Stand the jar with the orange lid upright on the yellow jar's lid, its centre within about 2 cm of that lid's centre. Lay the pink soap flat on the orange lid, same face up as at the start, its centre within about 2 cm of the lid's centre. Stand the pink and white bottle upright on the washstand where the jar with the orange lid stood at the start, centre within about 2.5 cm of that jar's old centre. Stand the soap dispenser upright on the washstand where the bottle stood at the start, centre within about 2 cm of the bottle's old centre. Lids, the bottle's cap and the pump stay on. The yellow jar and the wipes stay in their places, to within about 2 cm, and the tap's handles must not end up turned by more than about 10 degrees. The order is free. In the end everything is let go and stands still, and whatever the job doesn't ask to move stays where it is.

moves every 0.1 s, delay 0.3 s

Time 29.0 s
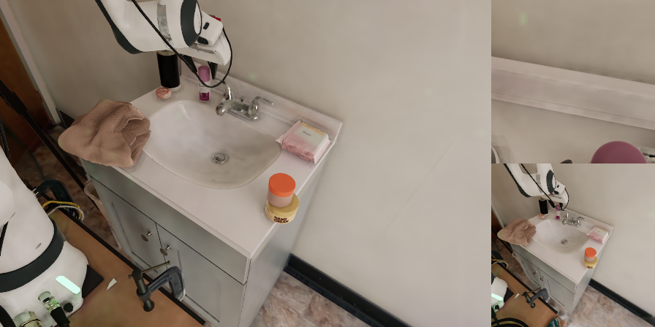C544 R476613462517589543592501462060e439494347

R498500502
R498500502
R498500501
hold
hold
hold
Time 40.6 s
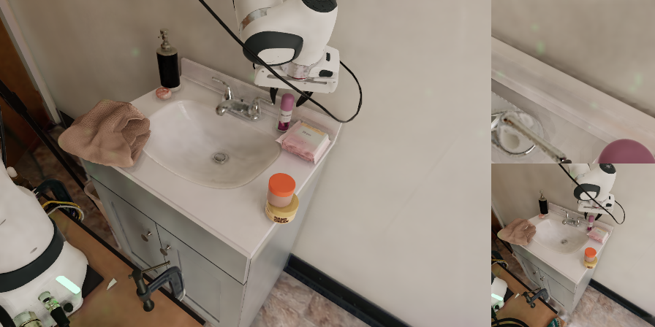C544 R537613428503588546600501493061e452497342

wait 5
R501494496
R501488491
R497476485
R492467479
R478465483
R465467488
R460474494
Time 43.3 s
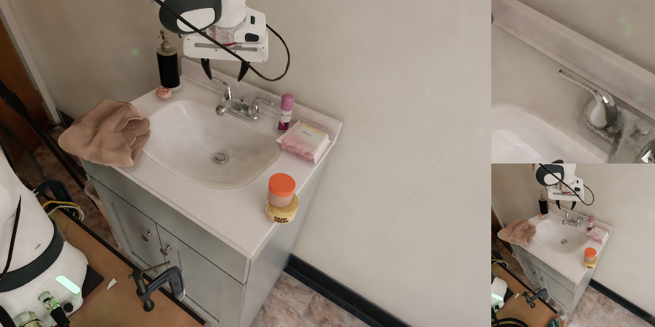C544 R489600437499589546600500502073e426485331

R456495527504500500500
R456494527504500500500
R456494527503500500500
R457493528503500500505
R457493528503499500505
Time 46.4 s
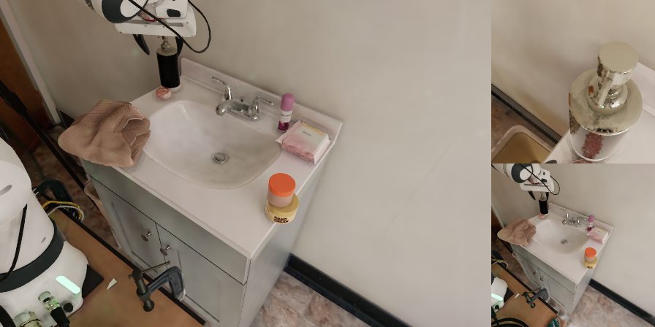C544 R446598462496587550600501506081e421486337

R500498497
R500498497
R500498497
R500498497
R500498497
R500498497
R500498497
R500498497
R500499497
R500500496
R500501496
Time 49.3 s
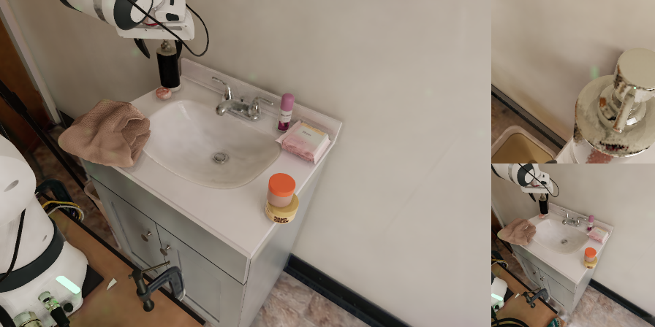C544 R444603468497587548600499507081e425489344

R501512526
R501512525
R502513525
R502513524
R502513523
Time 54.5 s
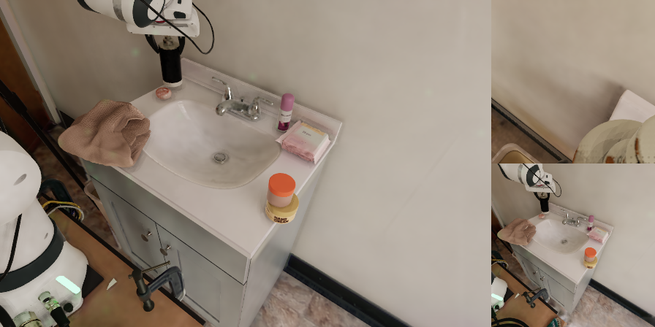C544 R446604481497587550600500506066e430494353

R499502500
R499502500
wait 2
R511501495
R524501489
R536501482
R544502475
R534501477
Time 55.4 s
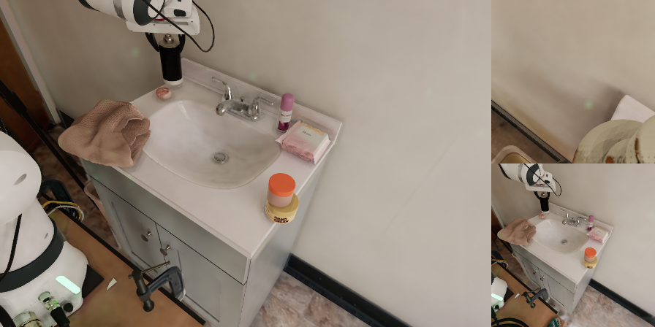C544 R447604481497587550600500506066e430494353

R530502474
R525501472
R516500476
R516499474
R515500474
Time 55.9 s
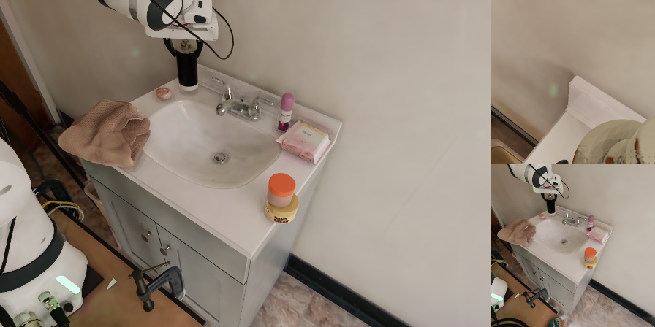C544 R462605475497587550600501505066e434494350

R513499476
R513500477
R511500479
R509500481
R506500483
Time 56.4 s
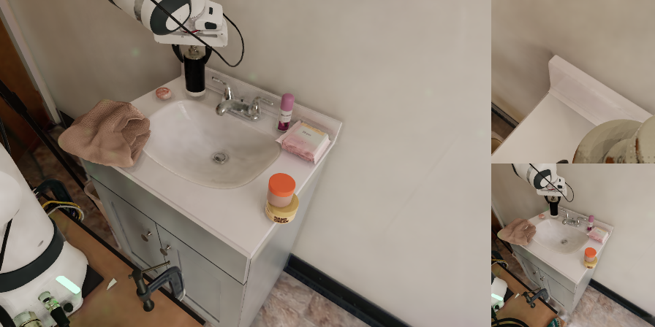C544 R468607470497587549600501506066e436493348

R506500485
R506500485
R506501486
R505500487
R504500489
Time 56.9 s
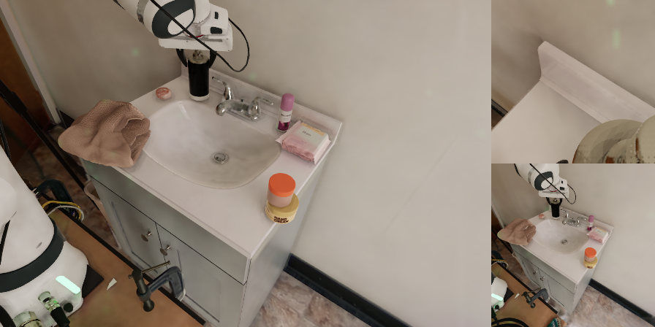C544 R471608466496587549600501506066e437493347

R504500490
R503500490
R502500490
R502500491
R502500491
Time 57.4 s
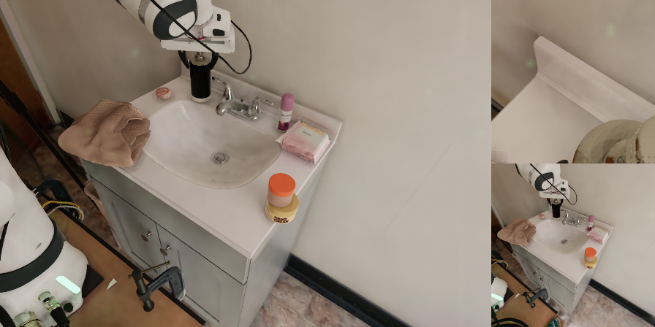C544 R472608466496587549600501506066e437493347

R502500491
R502500491
R501500493
R500500496
hold
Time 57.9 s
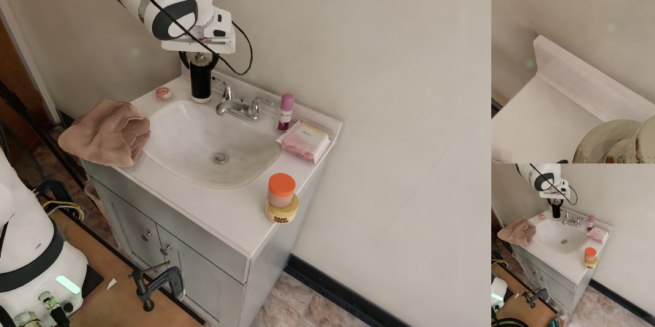C544 R472608464496587550600501507066e437493346

hold
hold
R500500502
R500500502
R500500502500500500517
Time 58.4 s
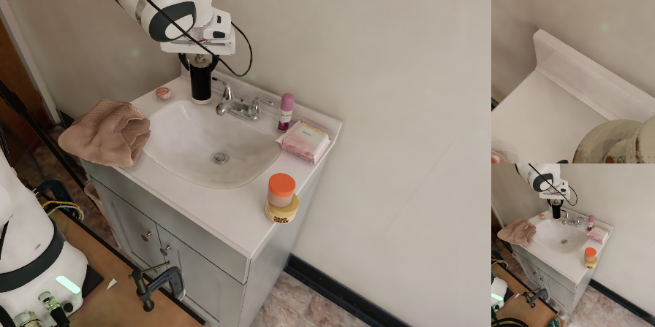C544 R472608463497587550600500507066e436492345

R500500502500500500517
R500500502500500500513
R499502502
R499503501
R499503501
R499503501
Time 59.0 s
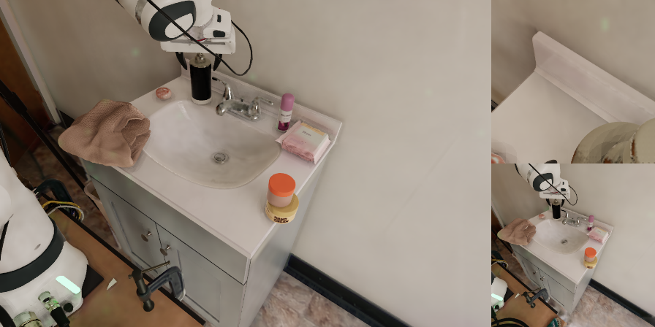C544 R472608463497586550600500507081e436492345

R499503501
R499503501
R500503501
R500503501
R501503501
R501503501
R501503501
R501502501
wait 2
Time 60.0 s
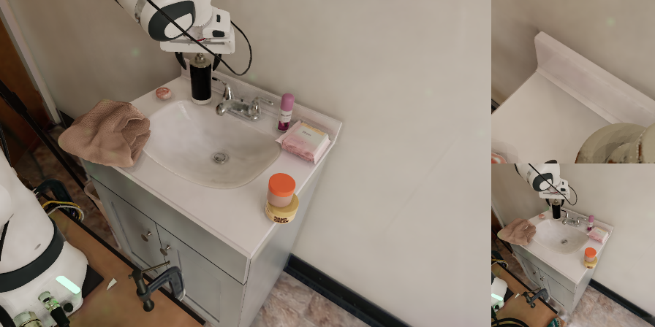C544 R472608463497587550600500507081e436492345

R501499502
R501499502
R501499502
hold
hold
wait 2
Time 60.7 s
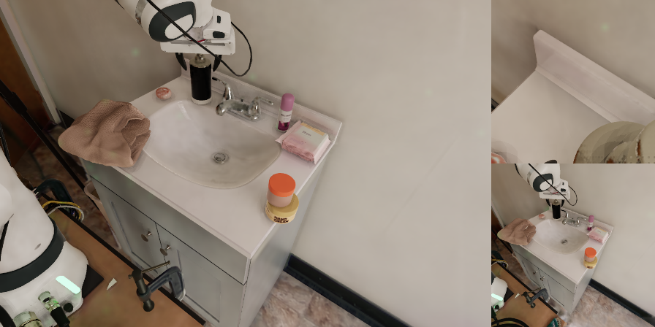C544 R472608463497587550600500506081e436492345

hold
hold
R501498491
R501497484
R500495469
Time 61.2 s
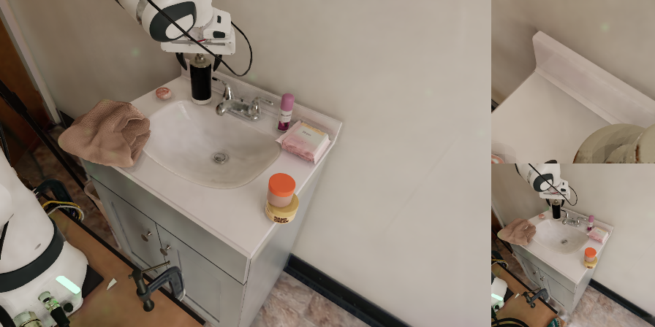C544 R472608463497587550600500506081e436492345

R498493455
R485494448499501499500
R472494446497502498500
R466495452497503498500
R461498463495508498500
R470498473496510498500
R470501482495513498500
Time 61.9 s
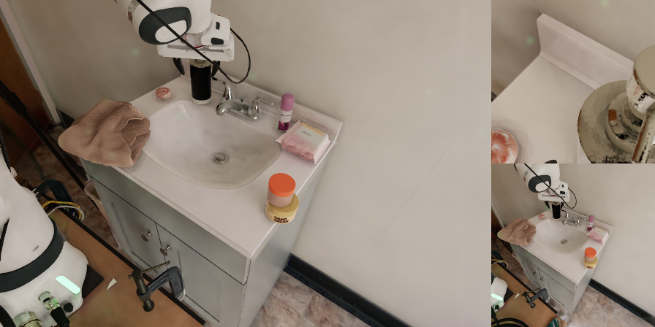C544 R468609454495587549600503505081e432489341

R477502487496511498500
R485501487497509498500
R486501490497510498500
R490500491497510497500
R482502494496513498500
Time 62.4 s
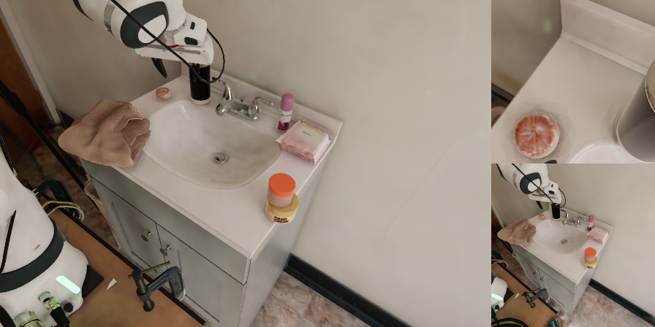C544 R457611451500590543600504492081e427487339

R483503494496511499500
R476506498494514500494
R475507501493516501494
R478506504494515501500
R479505508495512501500
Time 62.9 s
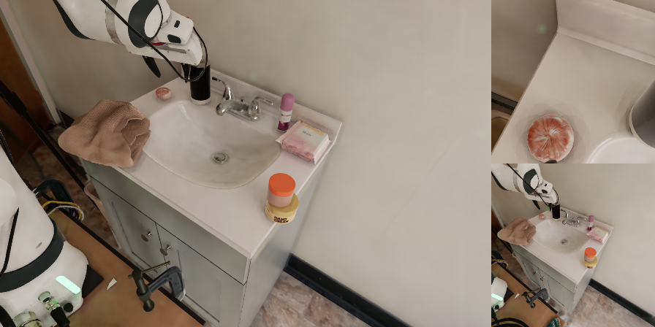C544 R451612451507592538598502478080e426488339

R483506509496509501500
R486507508496508501500
R488506507496506501500
R490506506497505501500
R490504505497504501500
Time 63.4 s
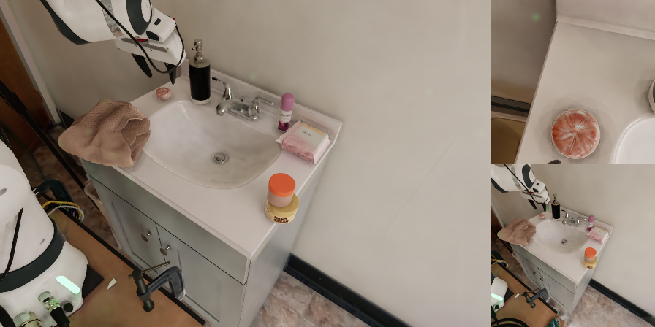C544 R443614453512594531593501462076e426488342

R491504505498504501500
R491503504497504500500
R491503504498504500500
R493502503498502500500
R495502501
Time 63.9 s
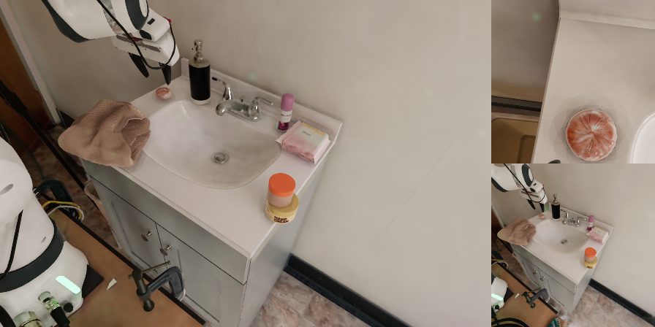C544 R440615455513595528590501456076e426489345

R498501500
hold
hold
R498501499
R498500499
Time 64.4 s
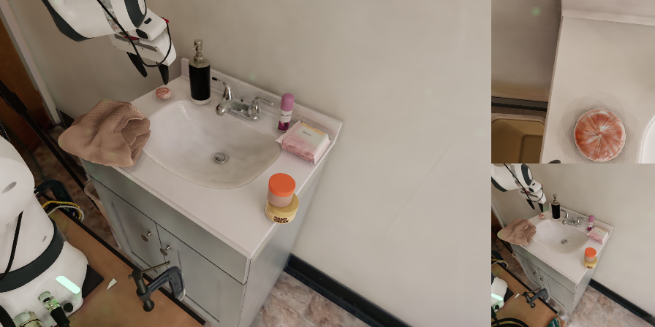C544 R439616456513596526589500454076e427490346

R498500499
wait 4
R502509506
R504518511
R506527516
R507532519
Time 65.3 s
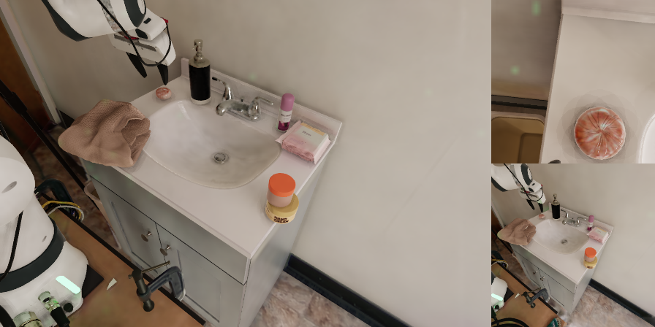C544 R438616456513596526589500455076e427491347

R505529518
R503526517
R502520515
R501516512
R500511510
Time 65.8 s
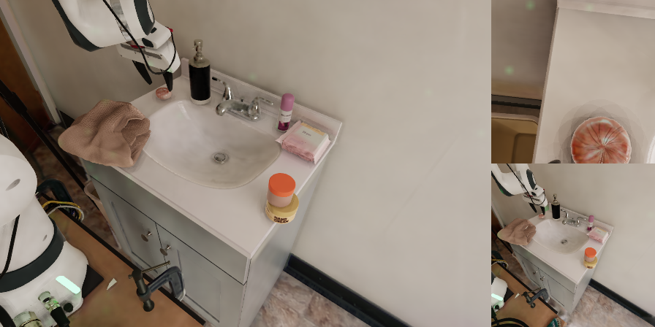C544 R441625460514596524589498455076e431495353

R500509508
R500508507
R500509507
R499508506
R499508506
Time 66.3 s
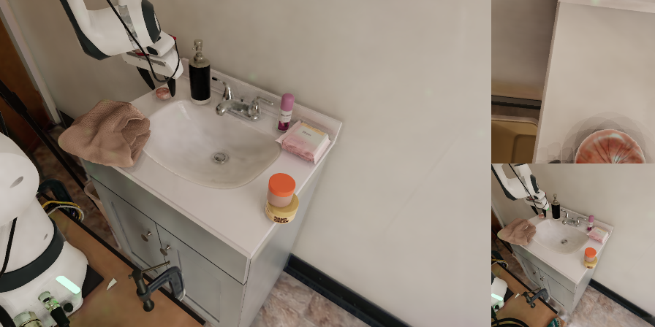C544 R442631462514596523589498455076e433498358

R499507506
R499504505
R499502505
R499501504
R499500504
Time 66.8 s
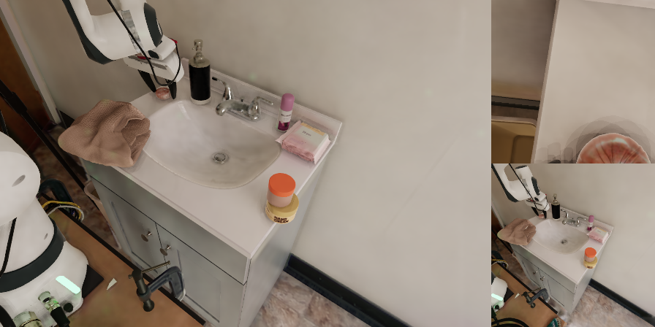C544 R442633463514596523589498454076e434500360

R498500504
R498501503
R499501501
hold
hold
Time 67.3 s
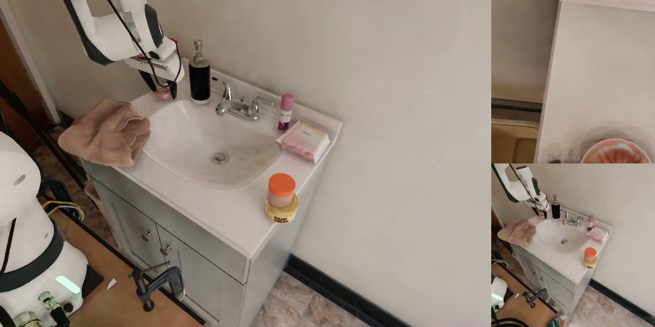C544 R442633464513596525589499455076e434500360

hold
hold
hold
R500499498500500500464
R500499498500500500464
R500499498500500500478
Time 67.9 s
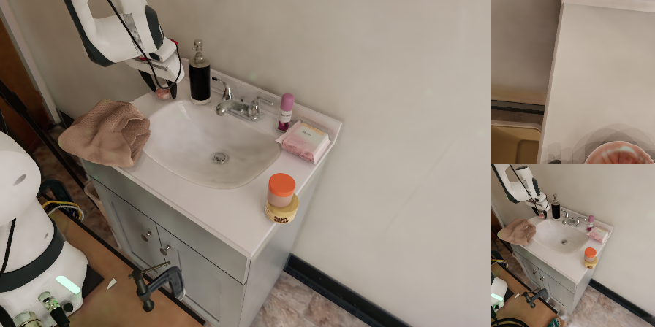C544 R441633464513596526589500455076e434500361

R500499498500500500490
R500499498500500500490
R500499498500500500490
R500493498
R500486498
R500473498
R500460498
R500463497
R501472493
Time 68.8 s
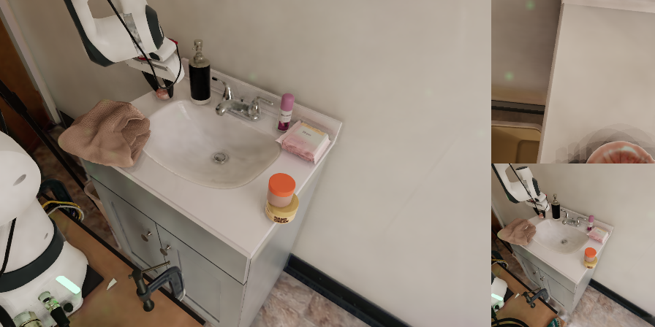C544 R441633464513596526589500454050e434500360

R500484490
R499493489497499500490
R499496490496499501490
R499496491497499501490
R500494494
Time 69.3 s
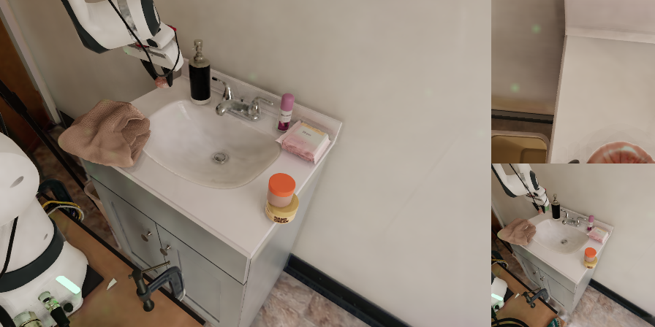C544 R441625466514595528589501454050e432497356

R500494495
R500495497
R500498498
hold
hold
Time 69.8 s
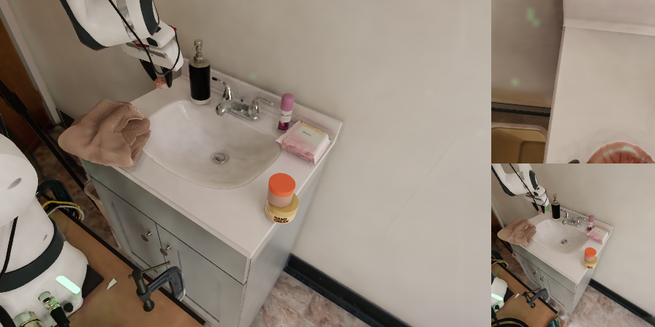C544 R441623464513596526589500454050e432496355

R500502501
R500501502
R500501502
R500501502
R500501502
R500501502
R500501502
R500501502
R500501502
R500501502
R500501502
R500501502
R500501502
R508495492
R515489483
R523484472
R527479462
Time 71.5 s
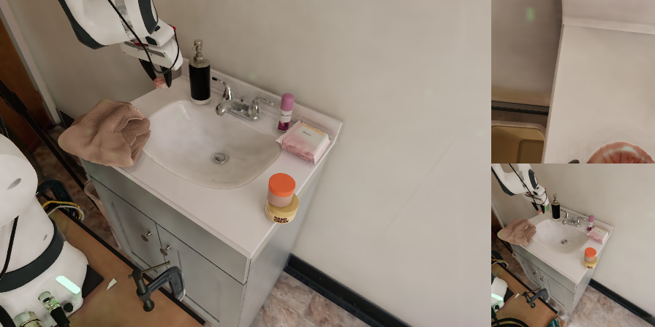C544 R441623463513596526589500454050e432495353

R522479463
R521479459
R520480457
R521481456
R524481454
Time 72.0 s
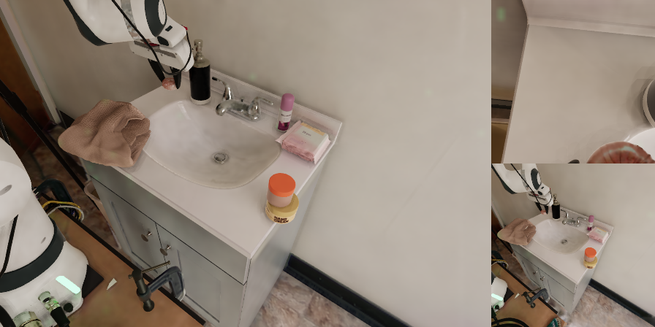C544 R451619455512596525589501454050e431492347

R526482453
R526482452
R519485462
R519485462
R521486462
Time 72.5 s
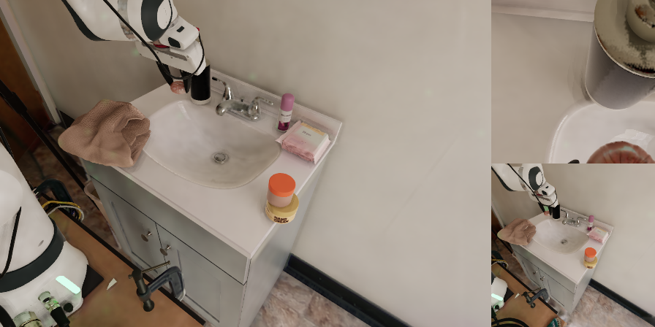C544 R461615441511596525589502454050e426487338

R526485458
R522487465
R522486463501500497490
R522487462
R525486458
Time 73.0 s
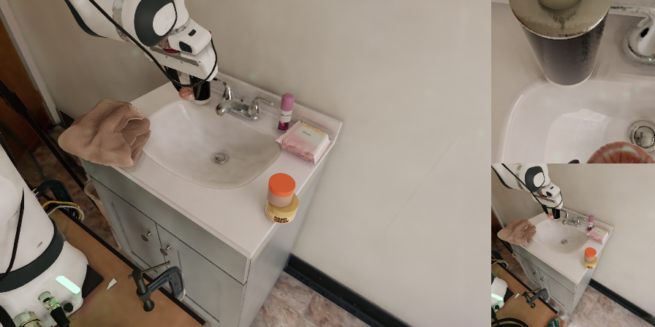C544 R470612429511596525589502455050e422485330

R520488465
R520487463
R520488462
R523487458
R518489464
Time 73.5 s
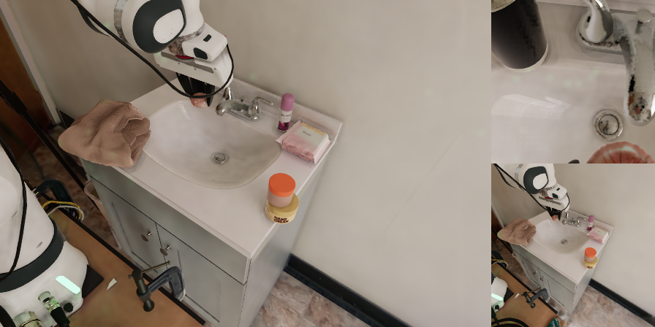C544 R479609418512596526589501454050e419483325

R518488463
R518488462
R521488458
R516489464
R516489463
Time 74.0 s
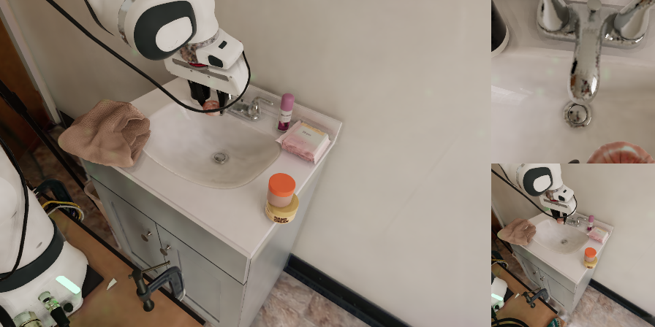C544 R488607407513596526589500454050e417483320

R517490463
R520490459
R515491466
R516491465
R516491464
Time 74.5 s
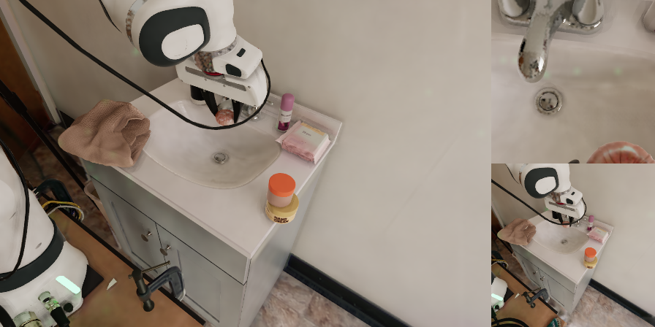C544 R498606395514596526589500454050e416482316

R519491460
R514491467
R515491467
R517491467
R520492464
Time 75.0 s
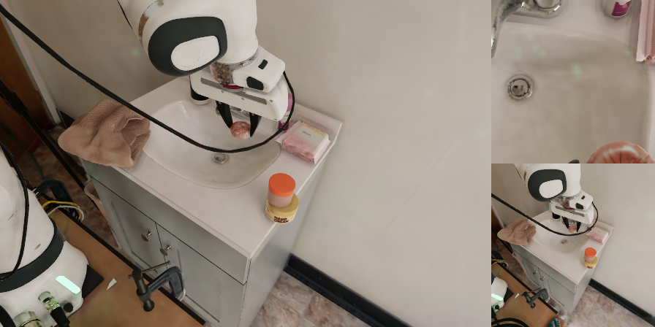C544 R507605382514596525589499454050e416482313

R524492461
R526493460
R523493468
R522496471
R521500474
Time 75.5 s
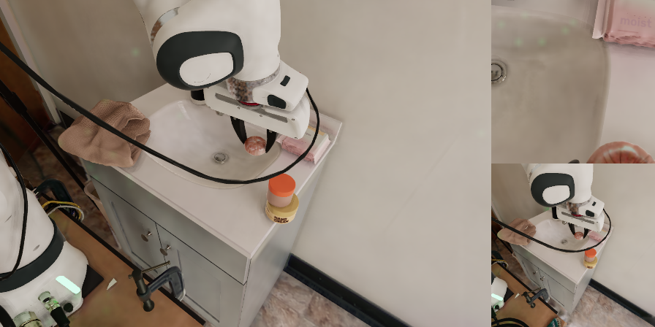C544 R515604368514596526589499454050e417483310

R519502479
R518506481
R517508484
R516509487
R514508489
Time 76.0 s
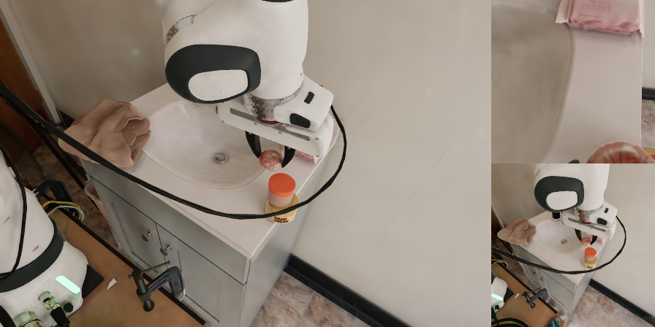C544 R522604358515595527589499454050e418483309

R512509492
R511509494
R510509495
R510509495
R510509497
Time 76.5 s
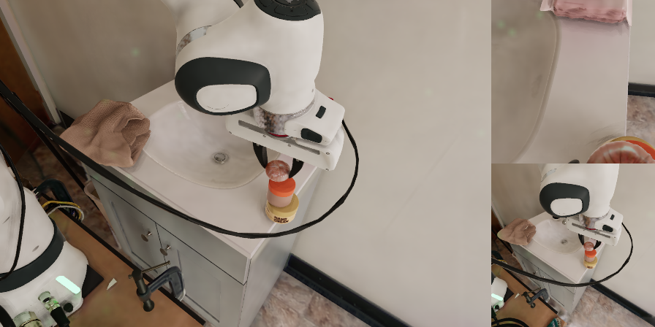C544 R524606354514595527589500454050e421483310

R510509498
R509507499
R509505500
R508503501
R508501501
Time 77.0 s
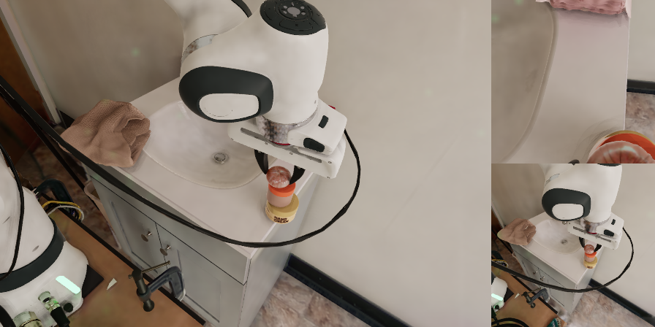C544 R525609353513596527589501455050e423483311

R508501501
R508501501
R507501501
R505502502
R503502502
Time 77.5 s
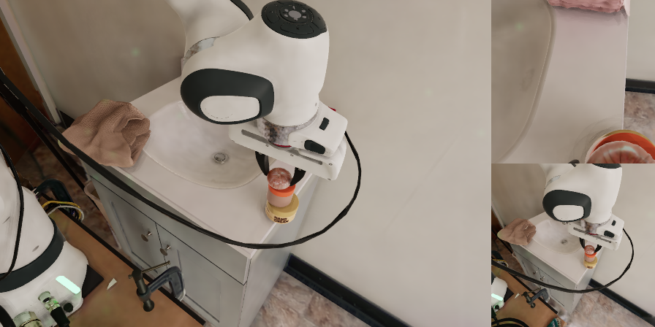C544 R526609353513596526589500454050e425483312

hold
hold
R498501499
R498501499
R498501499
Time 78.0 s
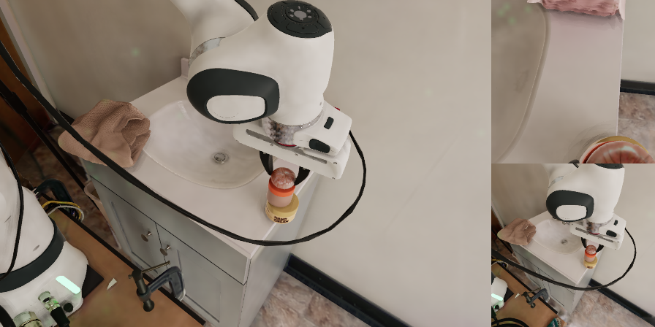C544 R528610353513596526589500455050e426483313

R498500499
R498500499
R498500499
R498500499
R498500499
R498500499
R498500499
R498500499
R498500499
R498500499
R498500499
R498500499500500500526
R498500499500500500526
R499500499500500500518
R501498500
R502497501
R502497501
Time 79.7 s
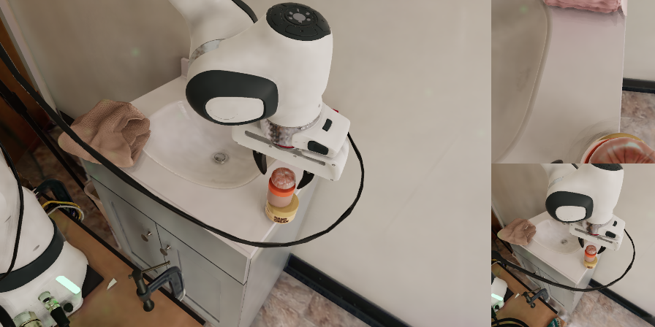C544 R526611353513596526589501454075e426483313

R502497501
R500489499
R499481498
R496467495
R492455492
R486443489
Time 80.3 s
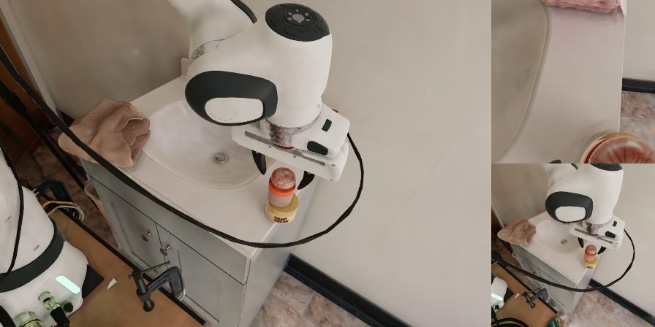C544 R527610353514596526589500455075e424483312

R481436487
R483450489
R486468492
R490486495498502502500
R493498497497502502500
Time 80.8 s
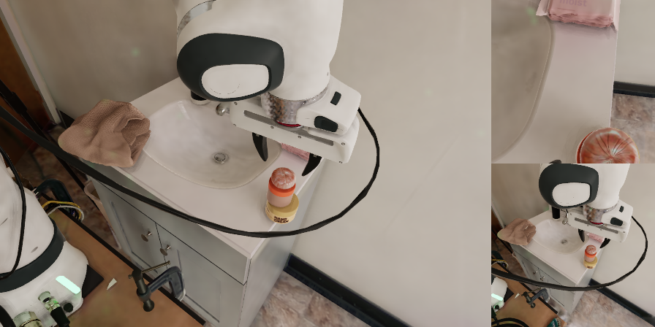C544 R525593350514595527590499456075e415483305

R494503498497502503500
R495503498497502502500
R496502498498502502500
R498501498
hold
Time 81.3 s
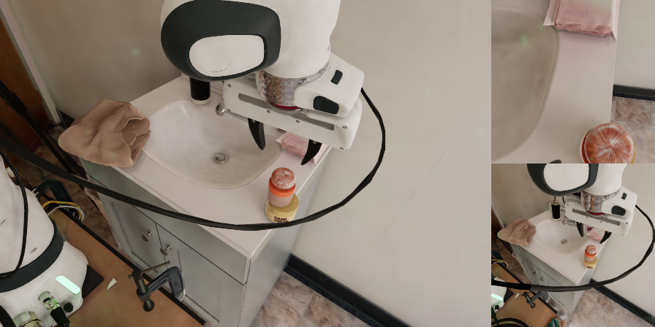C544 R523590349514595527590500456075e409483302

hold
hold
hold
hold
hold
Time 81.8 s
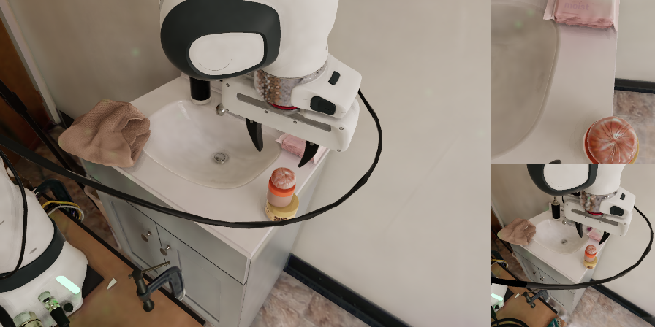C544 R522590348513596526589500454075e409483302

hold
hold
hold
hold
hold
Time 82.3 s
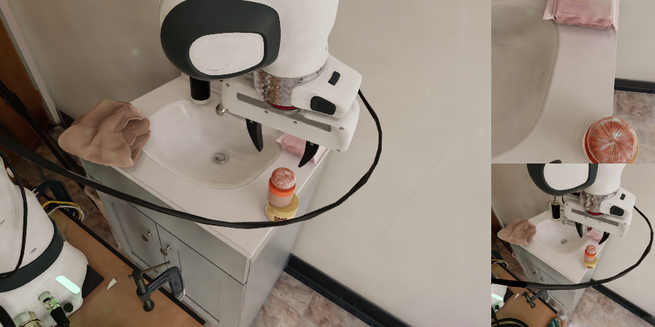C544 R522590348513596526589500454075e409483302

hold
hold
hold
hold
hold
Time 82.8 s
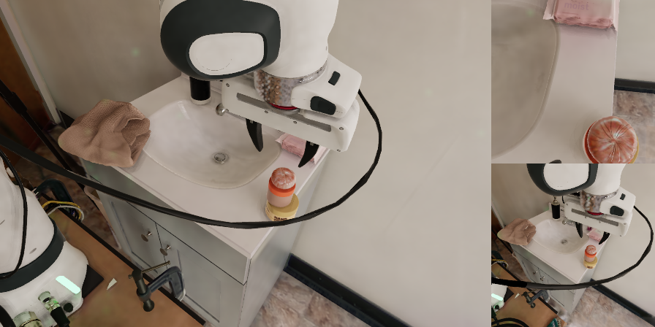C544 R522590348513596526589500454075e409483302

done
